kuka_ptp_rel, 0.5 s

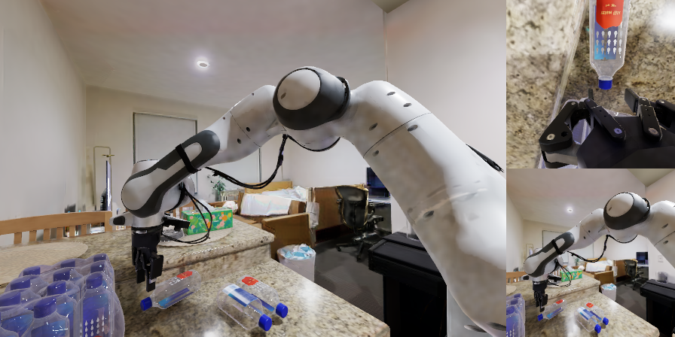R joints 0 33 21 -94 -15 128 -71, 665 215 93, 6 1 -100, -99 -14 -6, 57. Camera 32 397 400, 72 -70 2, -70 -72 -2

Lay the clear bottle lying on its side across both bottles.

PTP_REL {A1 1.22, A2 2.63, A3 -1.31, A4 -0.20, A5 -0.72, A6 2.84, A7 0.62}
GRIP(56.3)
